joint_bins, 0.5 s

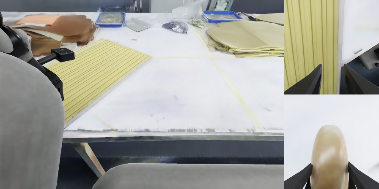R joints -15 70 14 -84 71 62 4, 518 -601 54, 56 -24 -79, -36 -93 2, 42. L joints -49 112 -37 -143 74 61 -23, 345 311 111, 17 -10 -98, -57 -82 -2, 32. Torso joints 439. Base. Camera 65 61 413, 69 0 -72, 1 -100 1

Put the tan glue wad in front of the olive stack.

59 79 76 185 66 117 98 103 128 128 128 128 128 128 128 90 128 128 128 128
